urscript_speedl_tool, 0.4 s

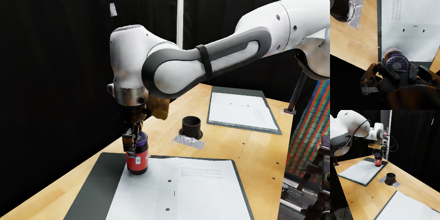R -97 376 421, -5 100 -1, -9 -2 -100, 71. Camera 474, 0 50 87, 100 1 0

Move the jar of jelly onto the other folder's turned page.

speedl(in_tool([0.000, -0.001, 0.013, 0.00, 0.00, 0.00]), a=5)
rq_move(166)
